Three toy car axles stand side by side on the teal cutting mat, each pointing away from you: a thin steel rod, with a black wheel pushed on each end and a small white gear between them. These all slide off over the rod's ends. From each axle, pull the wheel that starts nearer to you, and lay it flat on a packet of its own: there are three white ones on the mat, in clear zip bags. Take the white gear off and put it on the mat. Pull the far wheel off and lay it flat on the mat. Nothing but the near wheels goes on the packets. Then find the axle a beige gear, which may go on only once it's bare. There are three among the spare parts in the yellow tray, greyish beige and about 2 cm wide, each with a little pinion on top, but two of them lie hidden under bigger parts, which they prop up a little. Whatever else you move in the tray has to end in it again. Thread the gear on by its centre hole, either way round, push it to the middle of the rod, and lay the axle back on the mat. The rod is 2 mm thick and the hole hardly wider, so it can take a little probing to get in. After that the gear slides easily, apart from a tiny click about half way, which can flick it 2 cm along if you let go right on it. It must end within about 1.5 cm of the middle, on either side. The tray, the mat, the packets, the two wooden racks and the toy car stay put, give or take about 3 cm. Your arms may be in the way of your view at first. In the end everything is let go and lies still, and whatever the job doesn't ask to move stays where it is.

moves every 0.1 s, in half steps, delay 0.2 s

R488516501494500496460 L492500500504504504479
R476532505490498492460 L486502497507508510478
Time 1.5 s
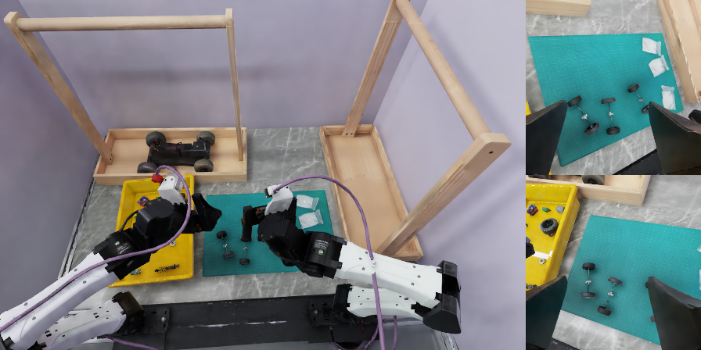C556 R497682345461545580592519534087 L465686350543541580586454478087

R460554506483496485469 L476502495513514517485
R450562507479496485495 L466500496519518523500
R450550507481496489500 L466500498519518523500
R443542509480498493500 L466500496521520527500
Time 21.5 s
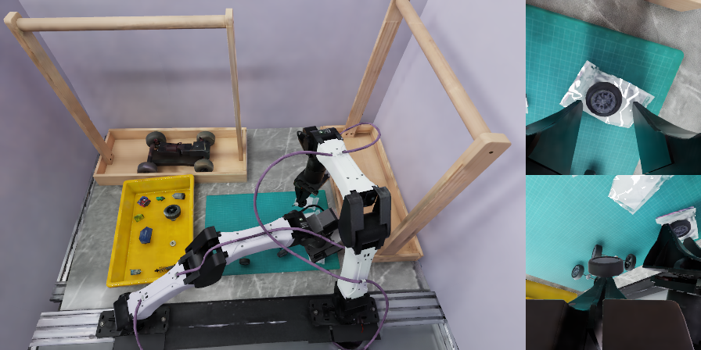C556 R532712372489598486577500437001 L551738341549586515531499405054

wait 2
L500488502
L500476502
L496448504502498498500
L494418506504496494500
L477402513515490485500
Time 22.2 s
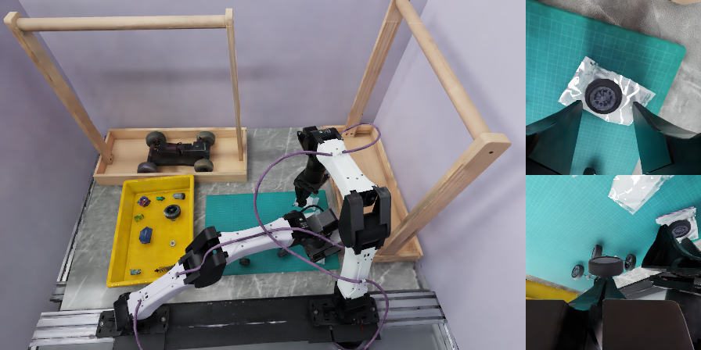C556 R532712372489598486577500437001 L549739340546588514531499405054

L457388518523484475500
L459382520525482471500
L476364537534478458500
L485368551541474450500
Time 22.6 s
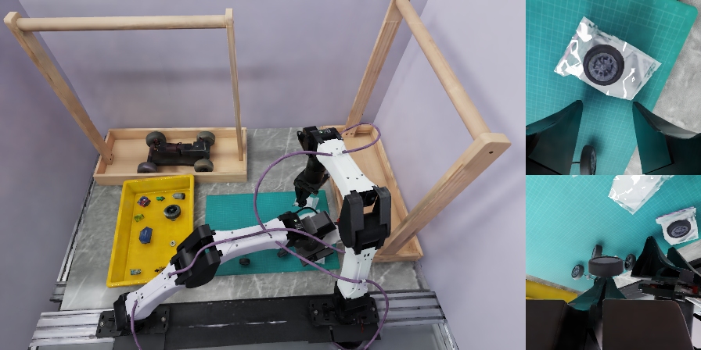C556 R532712372489598486577500437001 L538736337541590516532502405054

L480402545534474460500
L470406549534472460488
L471398555536470456488
L470406549532472460491
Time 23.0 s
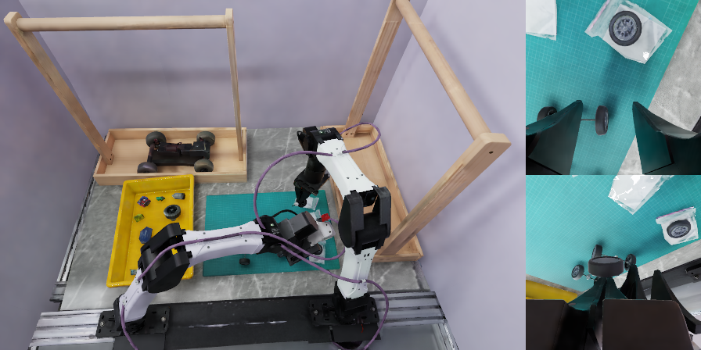C556 R532712372489598486577500437001 L532728339550582529538509408052

R488508499500496500499 L465394552534470456500
R474516497500494500499 L465386554538468452500
R472518497500494500499 L468402546534472460500
R456530496498490500499 L462398548534470458500
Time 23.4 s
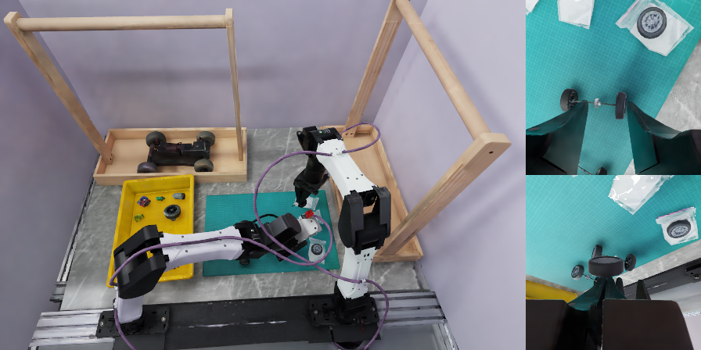C556 R530712371489598486578500438001 L522722342555571544548516414042

R444542495498490500499 L459392550536470456500
R448544495498492500499 L458406544532472462500
R444546495498492500499 L461410552532472462500
R450540497498494500499 L473416557532474462500
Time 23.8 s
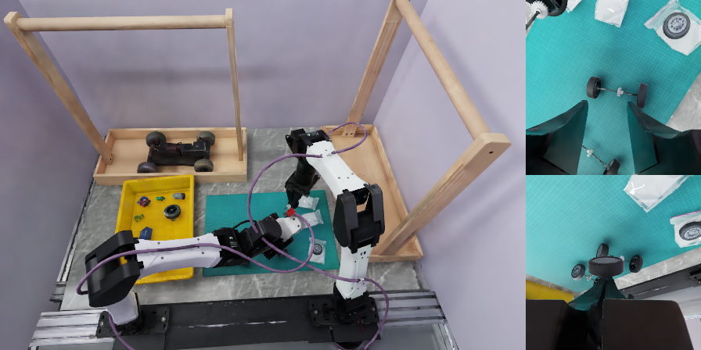C556 R522717371491599485583500445001 L513716345557560557557521421042

R452538498498494500499 L471432557530474463500
R460532498 L475436551526478469500
R476518501 L496440548521482471500
R490506503 L508444544519488475500
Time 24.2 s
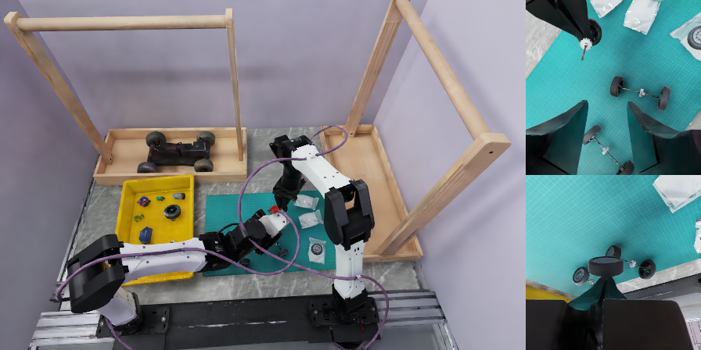C556 R516722370492598484586498449001 L509713349557550565565522427042

R498502504 L512452543515490477500
L510466539513492483500
L508478536511492487500
L510484533509492488500
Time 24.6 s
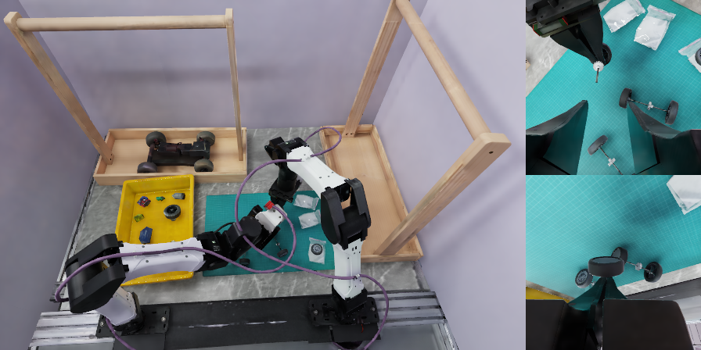C556 R513723370492598484587499450001 L509710353557543570569521431042

L510482533509494488500
L510478531509494486500
L511470529509494486500
L511464525509494486500
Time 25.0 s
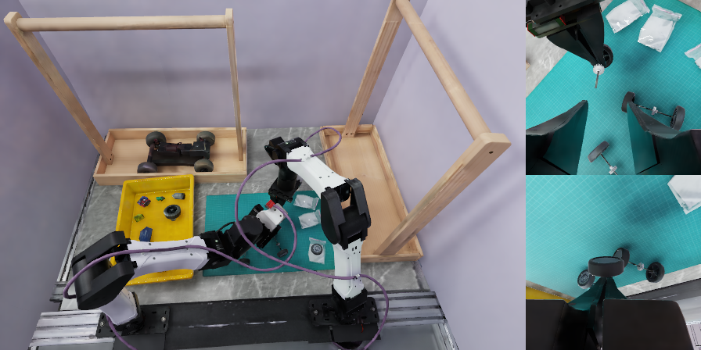C556 R513723370492598485586499449001 L509714355556543570569522431042

L511464521509496486500
L511462521509496486500
L511462521509496486500
L509462518509496486500
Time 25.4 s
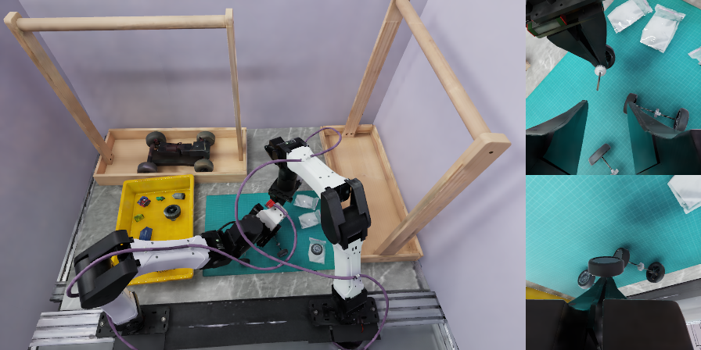C556 R513723370492598485586499448001 L509714356556543571569522431042

L509466518507496486500
L507470514506496490500
L506476508504498492500
L504482504
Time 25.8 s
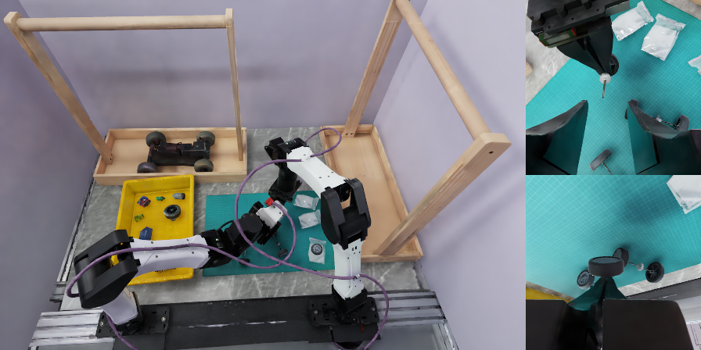C556 R513724370492598484586499448001 L510712357557539572571521433042

L504486504
L502488502
L500490502
L498496500
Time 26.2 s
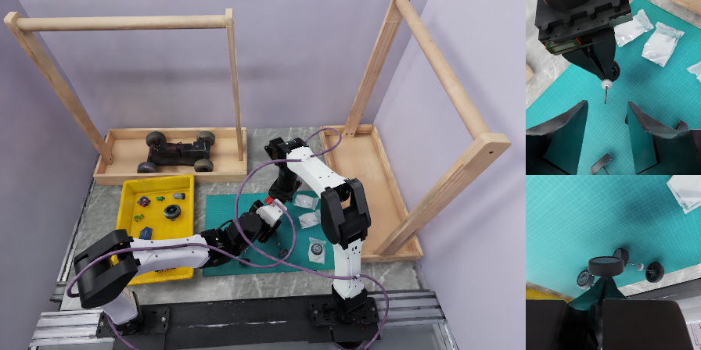C556 R513724370492598484586499448001 L511710358558537573571521433042

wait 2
L502504504
L503510512
L509518518
L515526523
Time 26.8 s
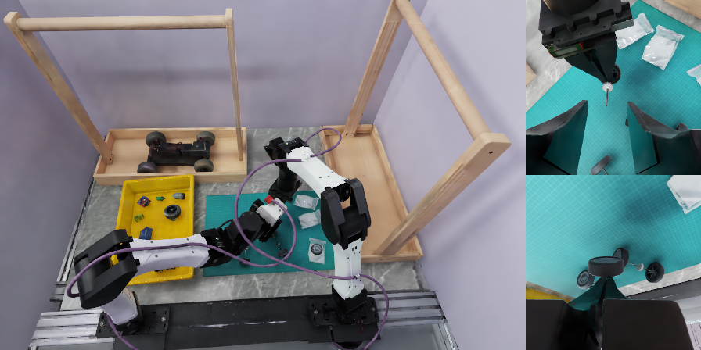C556 R513724370492598484586499448001 L511709359557537573572521434042

L517530519
L517532513
L516526509
L518522509500506500500
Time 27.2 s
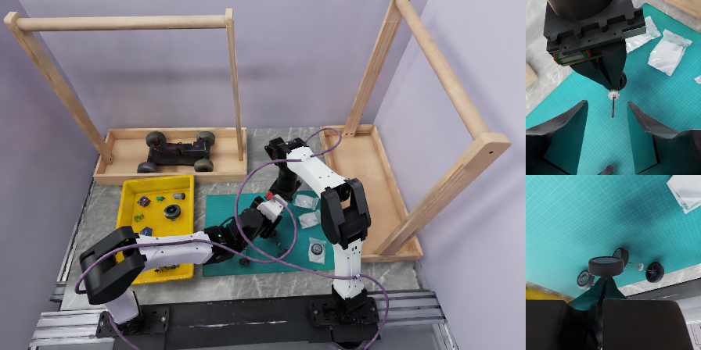C556 R513724370492598484586499448001 L511712362556536575573521435042

L518524507500506500500
L518526507498506500500
L518526507498506500500
L518522505498508500500
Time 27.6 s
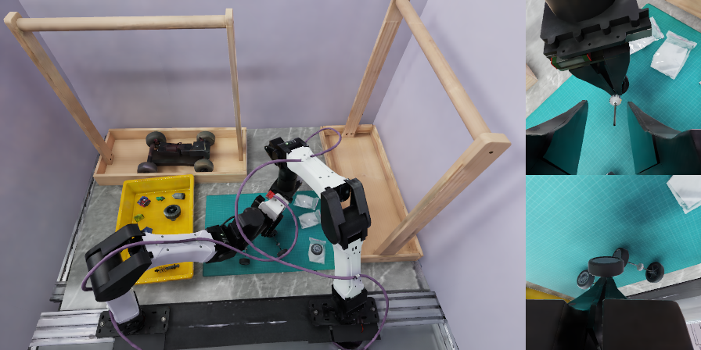C556 R513724370492598484586499448001 L512713364555535575574521436042

L516520503498508502500
L514518499498508502500
L512516497498508502500
L510518495498506502500
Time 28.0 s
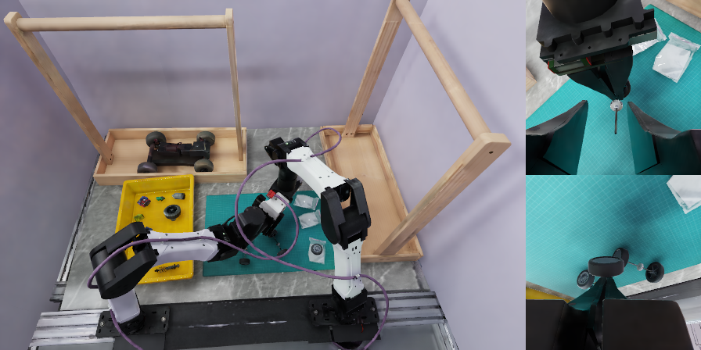C556 R513724370492598484586499448001 L513714366555535576574521436042

L510520495498506502500
L510520495496506502500
L508518494496506504500
L506512494
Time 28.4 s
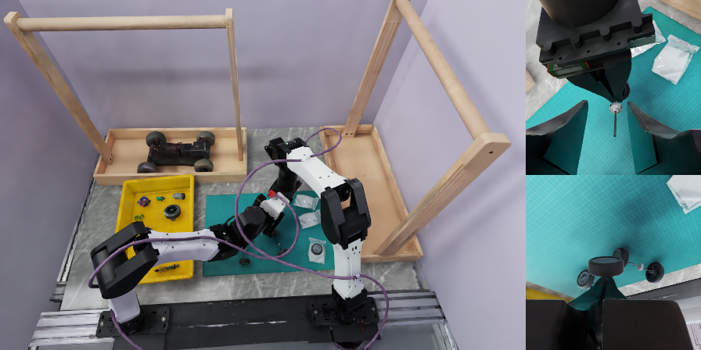C556 R513724370492598484586499448001 L514714366556535575574520436042

L504504496500502502460
L500502498500502500460
L498504498500500502472
L498502500500498500489
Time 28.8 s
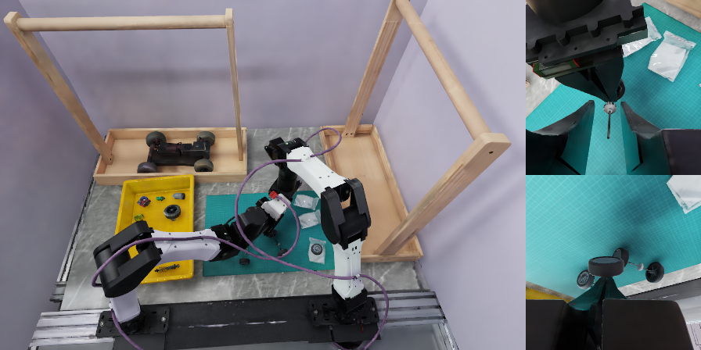C556 R513724370492598484586499448001 L515715365558536573572520434020

L498502500500498500489
L498502500500498500489
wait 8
L496502500
L496502500
hold
hold
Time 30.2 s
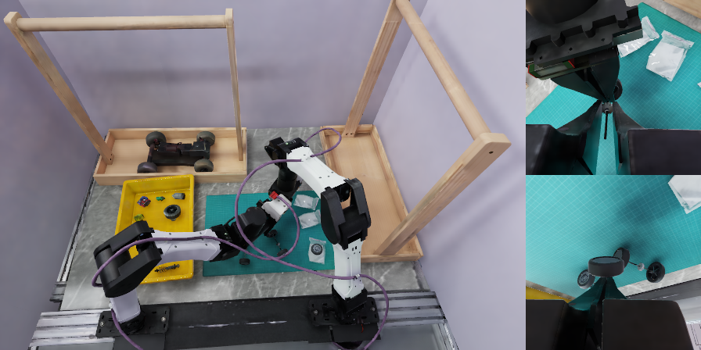C556 R513724370492598484586499449001 L515715365558536573572520433011

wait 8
L494498496
L493494490
L487484481
L481474471
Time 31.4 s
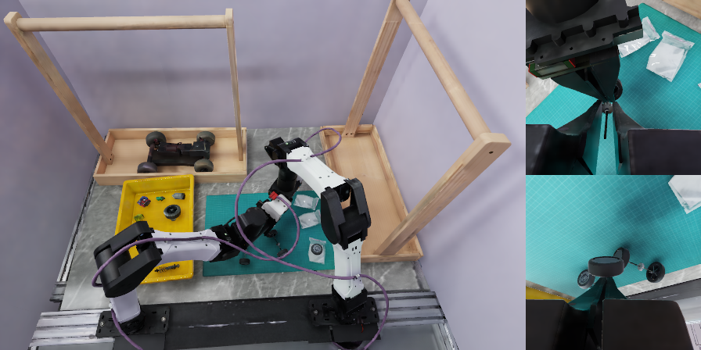C556 R513724370491598484586499449001 L515715365558535574572520434011

L474466467
R502500504 L470462462
R502500506 L470464464
R502500506 L472466465
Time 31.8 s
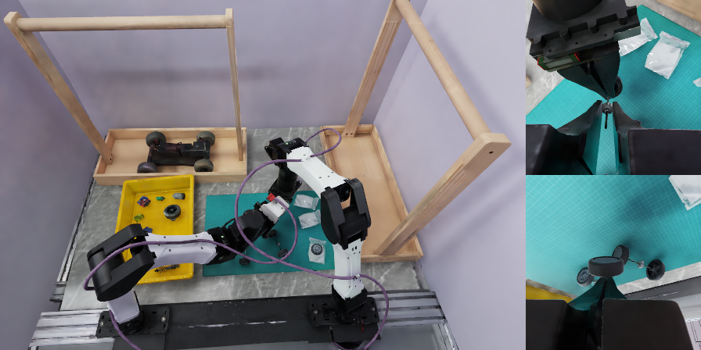C556 R513723369491598483586499448001 L513712361558534574572520434011

R502500506 L472468465
R502500506 L472468465496500506490
R500500504 L466472466492500508490
R498500504 L462478466485502511490
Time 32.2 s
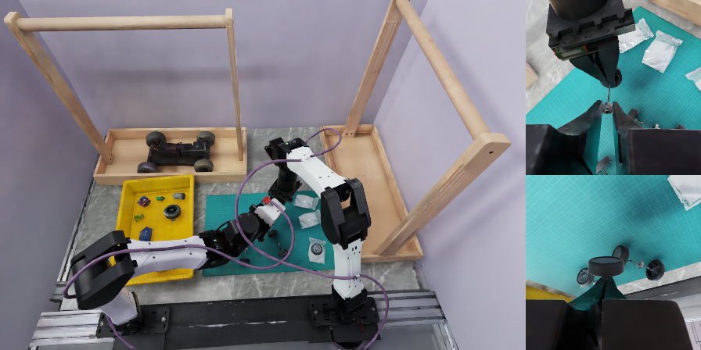C556 R513724369492598483586498448001 L509706357558533575573520435011

R498500504 L459510486473502519490
R498500504 L460536506461504526490
R506498504506492500500 L465554522452506530490
R514496507512486499500 L468558530446506529490
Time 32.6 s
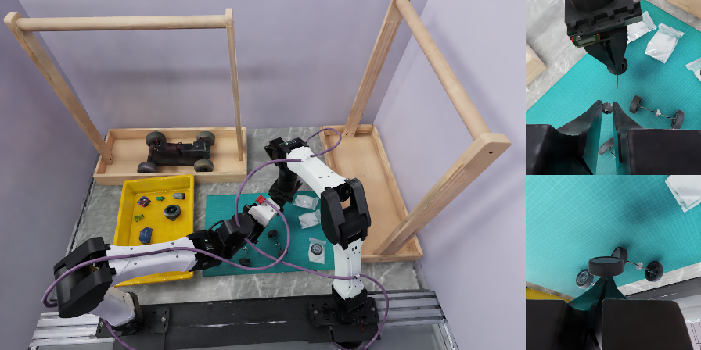C556 R514724369492598484586498448001 L504706355554542573573520434011

R531494512520474495500 L473568523442508531490
R547490514528464493499 L471574515438510531490
R557484519536458492499 L469572510438512531490
R561482525541454490499 L467568510438510529490
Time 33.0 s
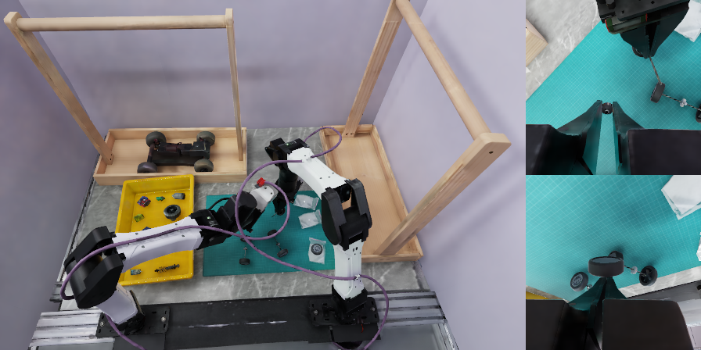C556 R517724369496599488590498457001 L499714364545563563573516433011

R557484529542454492499 L466564508438510529490
R551488531542452492499 L466562506438512529490
R541494528542452496499 L466562500443512527490
R531494530542450498499 L466562492449512523490
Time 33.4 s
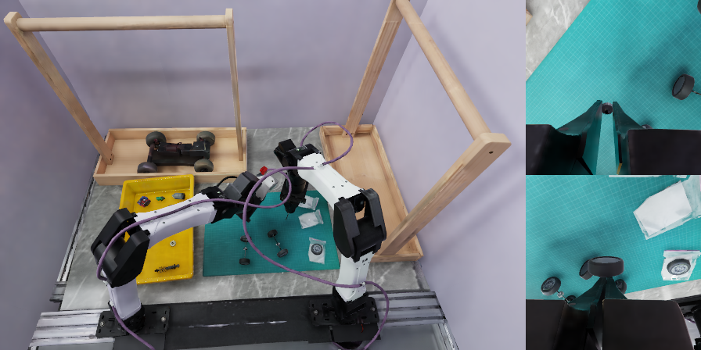C556 R526721369500600503597501476001 L494724372534582546572508432011

R515494529544450504499 L473554481459512518490
R502492530544450508499 L481546475467512510490
R493494528543450512499 L491532476478512505490
R483492527543450516499 L499522482484510499490
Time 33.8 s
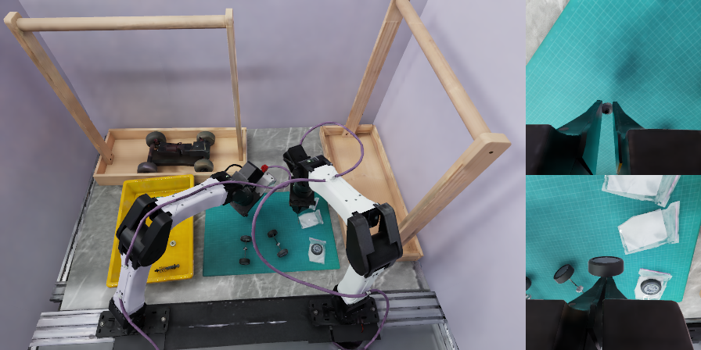C556 R531721369498598519600502499001 L490735373524592530571504430011

R475492527543450518499 L503516486488508497490
R471490525543448522499 L503516488488508497490
R469488526543448522499 L503518488488508497490
R467486524545448524499 L501520488488508497490
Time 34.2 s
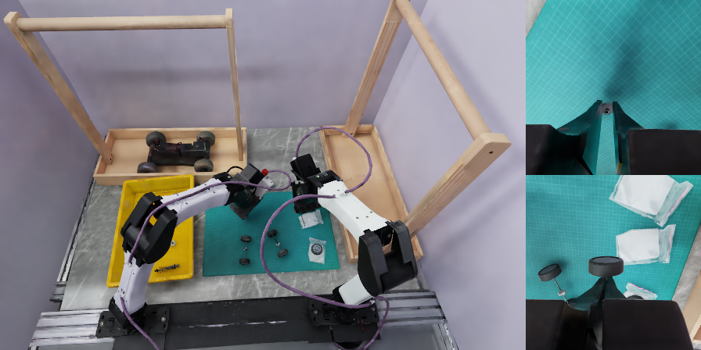C556 R531722368489594532598504521001 L489738373524593528570503429011

R465484524545446524499 L501514488490506497490
R463482522545444524499 L501508488490506496490
R463480524545444524499 L501508486490506497490
R461478522545444524499 L499508484488506497490
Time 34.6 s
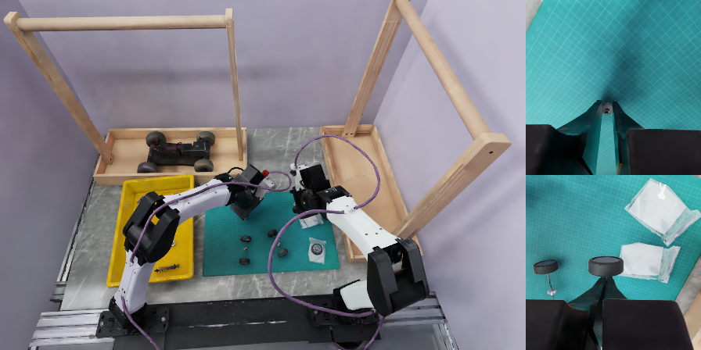C556 R531723367474587541590507542001 L490739373524593528570503429011

R461478518547444524499 L497508484488506497490
R461476516547442524499 L497508484488506497490
R461472516547442524499 L497508484490506499515
R459470514549440524499 L495508486492504502515
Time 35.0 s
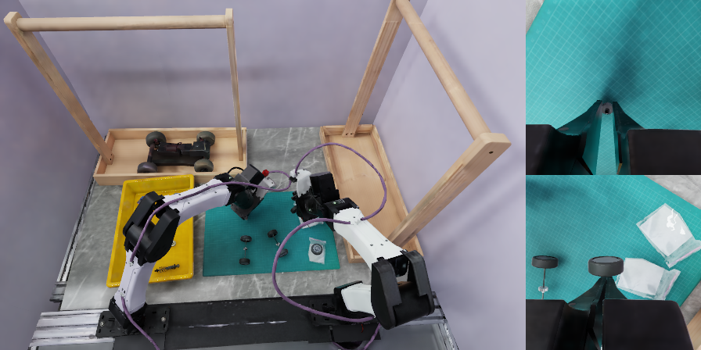C556 R529723367458578546579506562001 L490739373525593526569501428011

R459470512549440526499 L495506486494504502513
R460470506549438526499 L495504490494502502500
R460468506549438526499 L494502492
R460468504549438524499 L496500498
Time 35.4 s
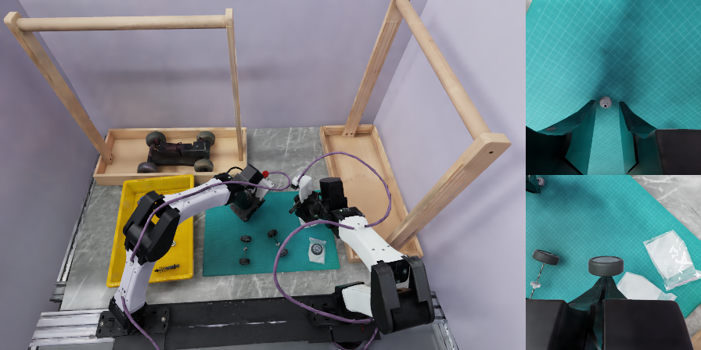C556 R528723367442567546563501578001 L490740372526594523568499427025

R462472500539450520499
R468480498527464515499
R472484497517476513500
R478488497511482511500
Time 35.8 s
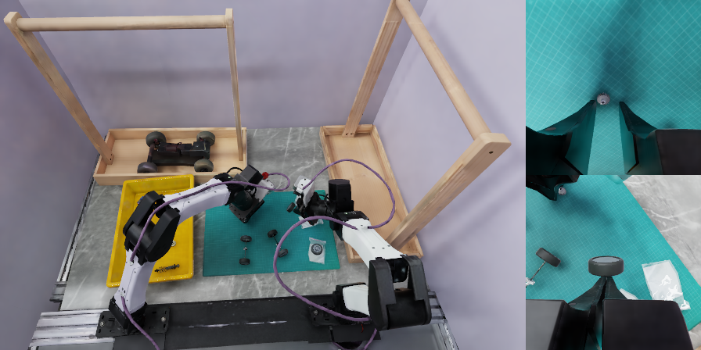C556 R527721367430557544549492587001 L490741371526594521568498426025

R480494497507486510500
R482496497507488510500
R484496497506490508500
R488496497504492506500 L502498502
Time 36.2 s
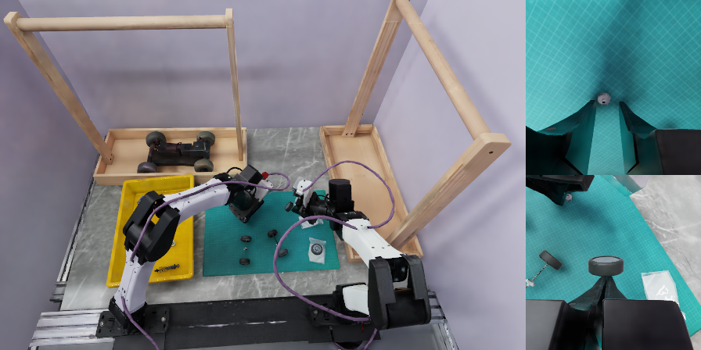C556 R525720367426553542543489589001 L489741371526594521568498427025

R494492502504496504500 L502498502
R496496502 L502498502
R500498500
hold
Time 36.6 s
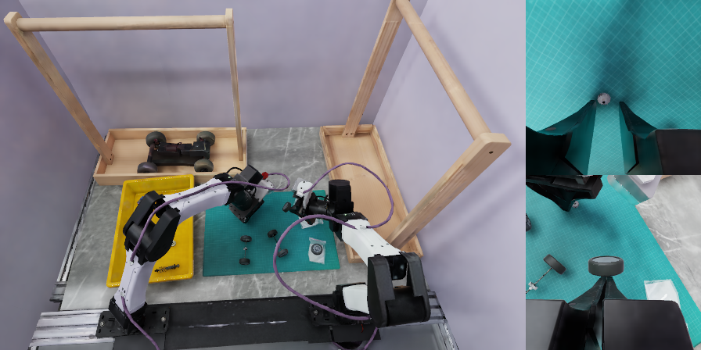C556 R523719367423550541540488591001 L489741371526594521568498427025

R502504498 L502498502
R502504498 L502498502
R502504498 L502498502
R502504498
R502504498
R502504498
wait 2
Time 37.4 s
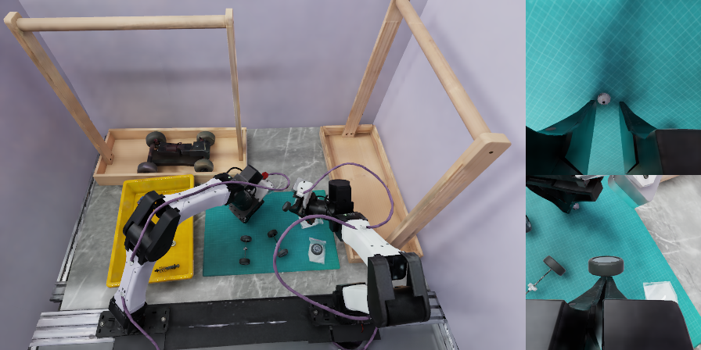C556 R523719367423549541540488591001 L489741371526594521568498427025

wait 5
L502486502
L502474502
L502450502
L502426502
L504408504497502486540
L502398504493504474540
L500404504488506461528
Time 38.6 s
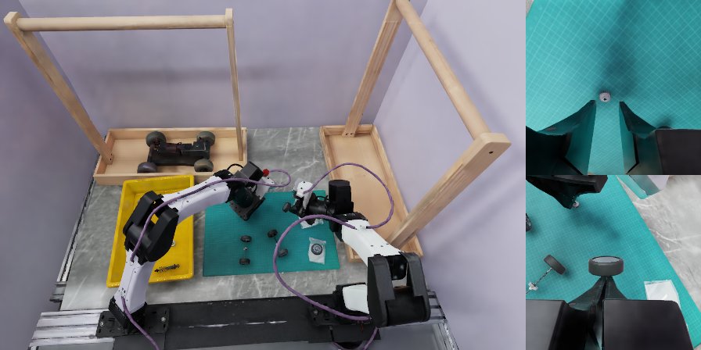C556 R523719367424550541541488591001 L491735372527594522568498427036

L504408508486508453500
R494496504 L514414507487510447500
R490494505 L522418503487514445500
R480488509 L528418501487516441500
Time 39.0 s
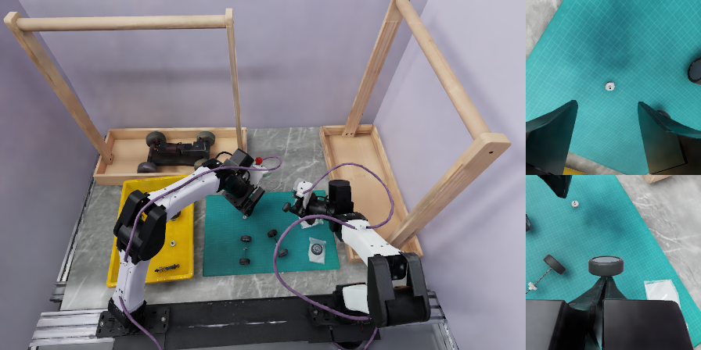C556 R523720367424550541541488590001 L489727375541590517568482428064

R471484515 L532414506491516437500
R461478518 L534408510493516436500
R459472526 L532404510493516436500
R458466536508500502500 L532404508493516436500
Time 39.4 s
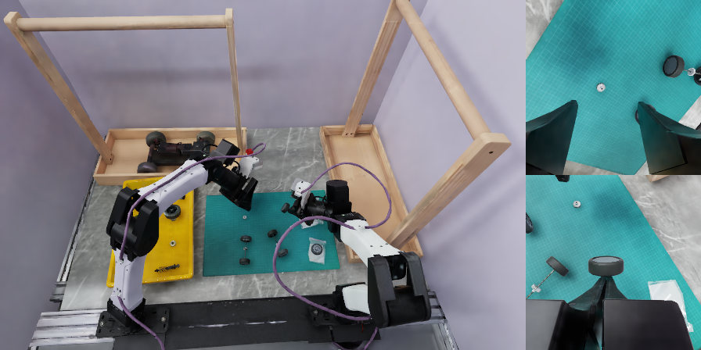C556 R521720366424552539541491591001 L490721377561579508560461430064

R458460540510500503500 L532404506493516436500
R458460542510502503500 L532404508491514433500
R458460540510502503499 L530406506491514433500
R468464534510502503500 L538418502489514435500
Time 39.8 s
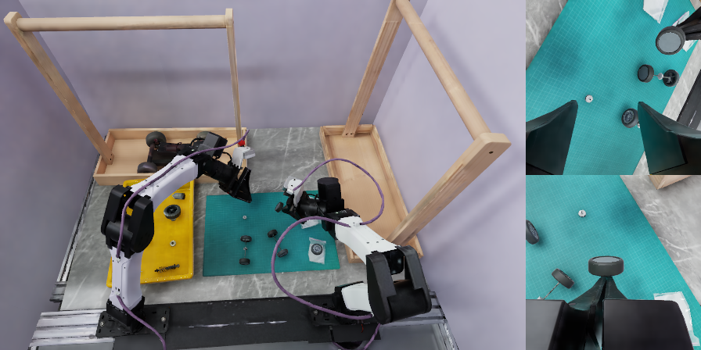C556 R516719367424553538541492591001 L492713380579562503546445430064

R478468531510502503500 L544432494487514435500
R487472527510500503500 L539454486486514451500
R487474525510500503500 L535476478490514465500
R487474523512498503500 L531484480493512478500
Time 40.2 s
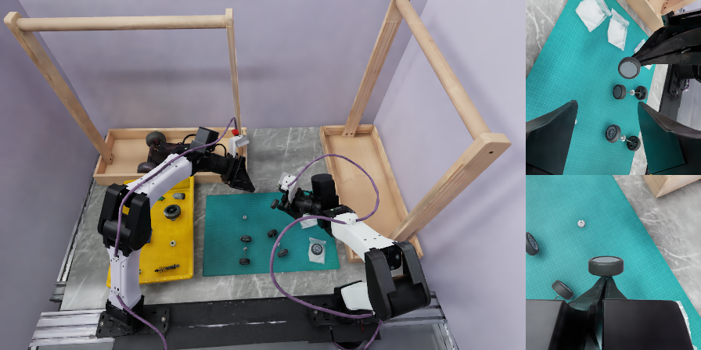C556 R514718369425553539542492591001 L497705382592539500529432432064

R487474523512498503500 L531498478495510484500
R487474519510498503500 L527506475493508490500
R491482514508498502500 L527510473492508492500
R496492506 L525510473492508492500
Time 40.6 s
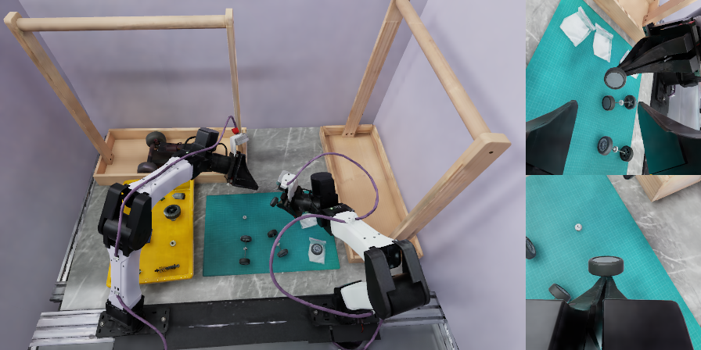C556 R512716371424551540541490590001 L500702383595532499523431432064

L523514475492508492500
R500504498 L521516477492508494500
R500504496 L517512479494508494500
R500504496 L513510481494508496500
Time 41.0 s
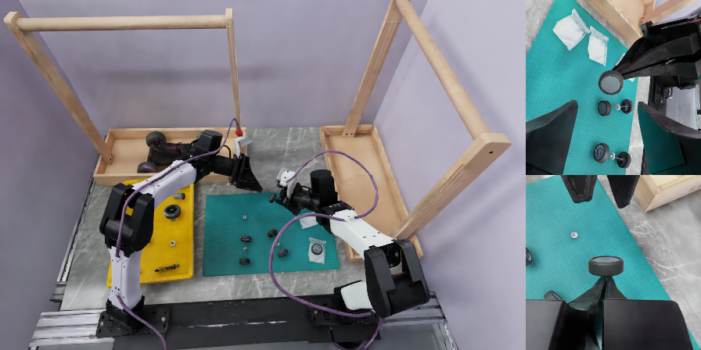C556 R512714372424550541541488590001 L502703381595531498521430432064

R500504496 L507508480494508496500
R500504496 L505508482494506496500
R500504496 L505508480494506496500
R500504496 L505508480494508496500
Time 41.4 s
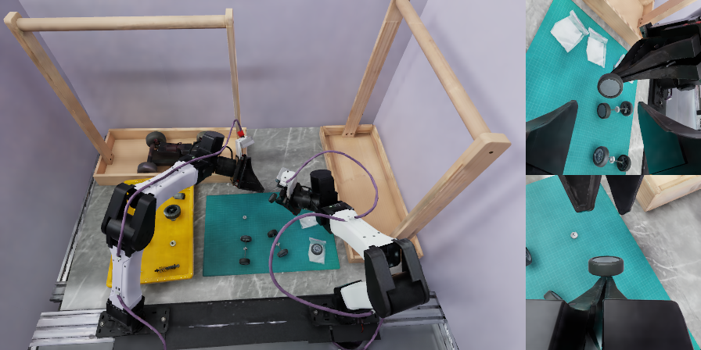C556 R512714372424550541541488590001 L503703381595530498521429432064

R500504496 L505506482494508498500
R500504496 L505500488498506498500
R500504496 L502500492
R500504496
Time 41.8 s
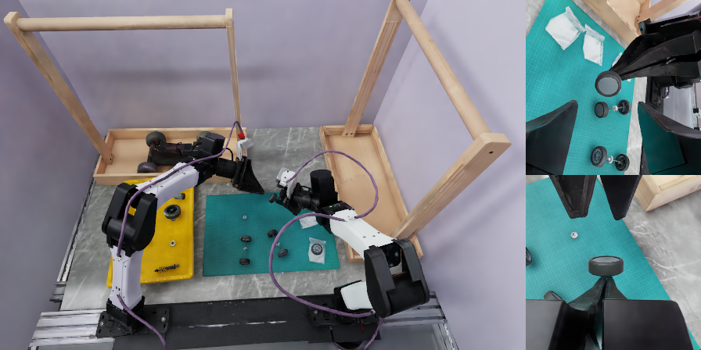C556 R512714372424550541541488590001 L504705379596529495518428433064

R500504498
R500504498
R500502496
R500502498
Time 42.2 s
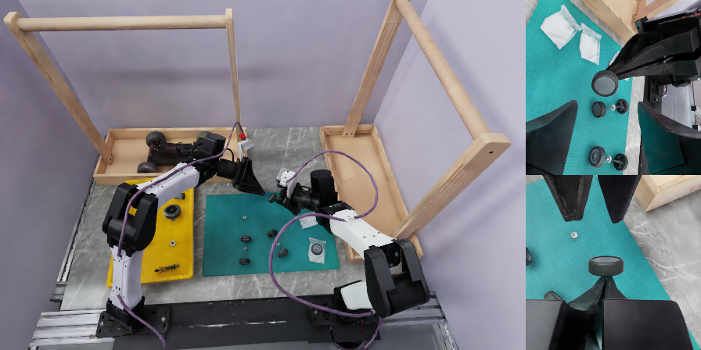C556 R512714372424550541541488590001 L504705379596528494518427434064

R500504498
R500504498
R500504498
R500502498
hold
hold
hold
R500502498
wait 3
L506504500
L512510499
L522518495
L532524494
L528522497
L528524503
L524526507
L520524509498494500500
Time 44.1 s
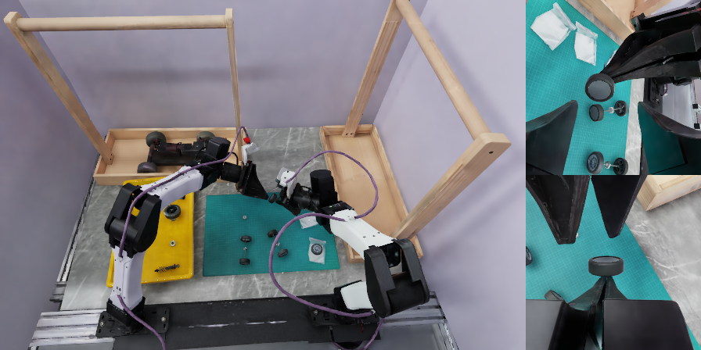C556 R512714372424550541541488590001 L508706376596528492515428432064

L518524507496494502500
L520522505496496502500
L518520505
L518520505
